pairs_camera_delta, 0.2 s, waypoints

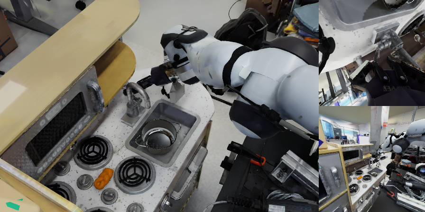R -109 -56 1217, -84 37 39, -30 28 -91, 38. Camera 983, 0 -63 -78

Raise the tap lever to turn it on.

position x=-4 y=+16 z=+19 rotation rx=-1.4 ry=+0.9 rz=+0.0 grip=-1
